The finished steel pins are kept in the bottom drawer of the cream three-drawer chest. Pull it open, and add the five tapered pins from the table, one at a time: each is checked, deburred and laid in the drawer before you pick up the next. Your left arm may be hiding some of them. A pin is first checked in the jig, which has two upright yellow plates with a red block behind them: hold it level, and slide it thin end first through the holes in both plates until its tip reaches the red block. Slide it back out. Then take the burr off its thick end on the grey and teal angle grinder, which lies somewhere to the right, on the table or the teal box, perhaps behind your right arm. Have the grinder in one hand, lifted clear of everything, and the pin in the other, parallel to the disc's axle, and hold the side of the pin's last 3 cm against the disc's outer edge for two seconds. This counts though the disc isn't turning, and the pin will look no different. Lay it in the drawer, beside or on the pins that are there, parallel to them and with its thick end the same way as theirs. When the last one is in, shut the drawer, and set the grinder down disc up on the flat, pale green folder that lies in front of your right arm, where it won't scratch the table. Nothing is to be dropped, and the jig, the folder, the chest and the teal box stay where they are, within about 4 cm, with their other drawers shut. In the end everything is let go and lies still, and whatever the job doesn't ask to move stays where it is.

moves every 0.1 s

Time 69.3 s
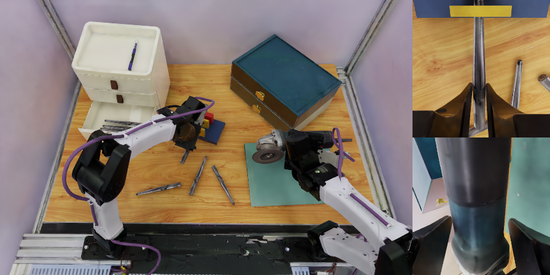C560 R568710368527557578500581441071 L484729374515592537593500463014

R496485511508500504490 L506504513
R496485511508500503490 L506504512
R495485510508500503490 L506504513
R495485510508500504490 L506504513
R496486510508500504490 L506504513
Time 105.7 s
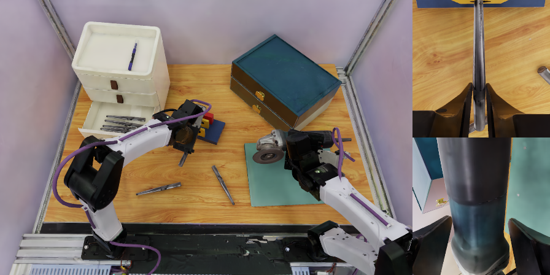C560 R568710368527557578500581441071 L482727371516590540593500463014

R496486510508500503490 L503510507
R495486510508500503490 L504511510
R495485510508500504490 L505511513
R496486510508500504490 L505510514
R496485510508500504490 L506509516
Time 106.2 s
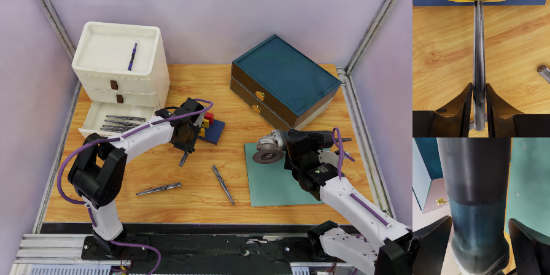C560 R568710368527557578500581441071 L483728371515592536593499462014

R495485510508500504490 L507508519
R495485510508500503490 L508508520503500500490
R495485510508500503490 L508506522504501500490
R496485511508500504490 L508506520503501500490
R496485511508500504490 L507506518503501500490
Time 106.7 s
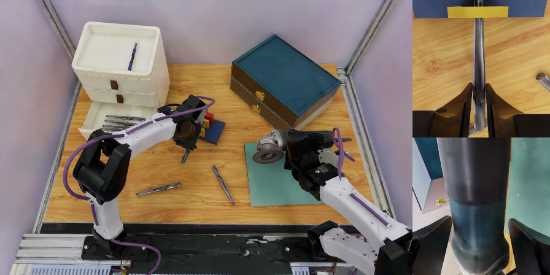C560 R568710368527557578500581441071 L484729374515592536593499463014

R496485511508500503490 L507506519503501500490
R495485510508500503490 L506505518
R495486510508500503490 L506505517
R496485510508500503490 L506505518
R496486510508500503490 L507505517
